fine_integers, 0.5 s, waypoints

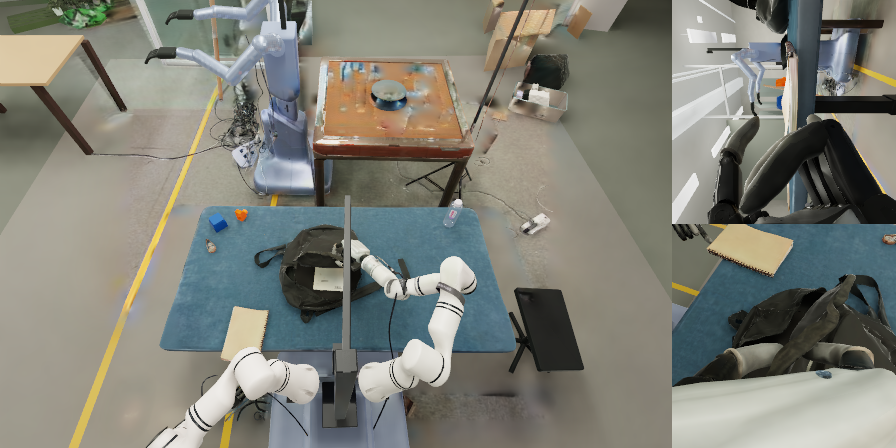R 434 1 234, -17 70 -70, 95 30 7, 17, tips 8 105 107, -4 127 138, -16 83 83, -30 82 72, -46 85 63. L 90 371 15, 100 -5 0, 0 0 -100, 48, tips 21 85 130, 37 129 143, 36 81 84, 45 81 67, 59 83 57. Camera -191 20 1399, 57 -2 -82, -2 -100 0
43365,129,23368,-14209,-20029,-6816,1688,758,10517,10725,-440,12721,13807,-1637,8332,8311,-2980,8246,7168,-4606,8544,6327,8975,37075,1506,-11819,12449,-12444,4793,2104,8541,13003,3664,12881,14311,3553,8095,8429,4493,8063,6750,5907,8253,5657

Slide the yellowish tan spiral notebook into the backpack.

43355,132,23376,-14205,-19980,-6827,0,736,10477,10869,-440,12720,13807,-1637,8332,8311,-2980,8246,7168,-4605,8545,6325,11736,37988,726,-11497,12862,-12935,4431,2123,8494,13054,3663,12884,14311,3553,8095,8429,4491,8064,6747,5907,8253,5656
